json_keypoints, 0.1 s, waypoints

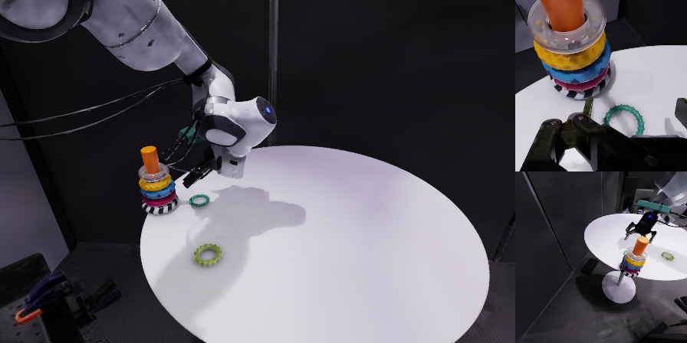R 598 192 85, -20 68 -71, 96 29 1, 87. Camera 205 -498 539, 59 64 -49, 72 -69 -2
{"arm": {"points": [622.0, 110.9, 169.7, 547.0, 177.0, 84.4, 649.6, 207.8, 85.3]}}

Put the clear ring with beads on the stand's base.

{"arm": {"points": [569.0, 118.4, 222.3, 493.5, 183.4, 136.5, 596.6, 214.3, 136.7]}}
